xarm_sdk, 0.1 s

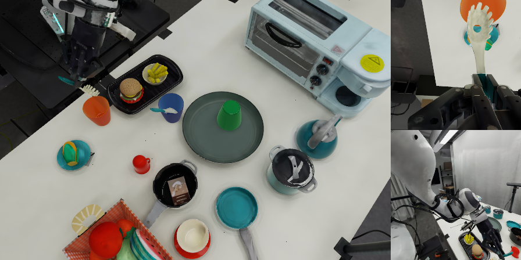R 368 -223 214, 2 -65 -76, 100 7 -3, 14. Camera 910 -370 857, -30 34 -89, 75 66 0
arm.set_servo_cartesian([367.7, -223.2, 214.2, -177.6, 40.7, 95.5])
arm.set_gripper_position(138)

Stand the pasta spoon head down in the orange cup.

arm.set_servo_cartesian([373.1, -236.5, 204.2, -179.1, 40.2, 90.6])
arm.set_gripper_position(3)
